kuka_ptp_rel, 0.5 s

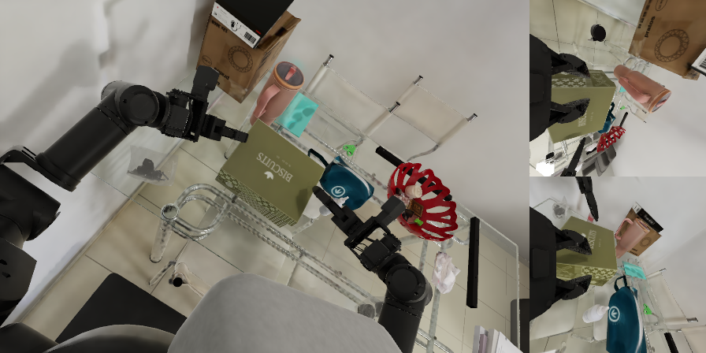R joints -30 -27 12 -88 -70 60 -5, 601 -131 156, 59 58 -57, 26 -80 -55, 51. L joints -26 27 -7 -89 76 59 15, 606 162 155, 65 -50 -57, -14 -82 56, 49. Camera 100 100 853, 53 -8 -84, 45 -82 36

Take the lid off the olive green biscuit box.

R: PTP_REL {A1 -1.92, A2 0.84, A3 4.15, A4 -2.69, A5 5.24, A6 3.60, A7 1.42}
R: GRIP(92.4)
L: PTP_REL {A1 -0.70, A2 -0.52, A3 -4.33, A4 -3.13, A5 -2.68, A6 1.06, A7 2.30}
L: GRIP(92.1)
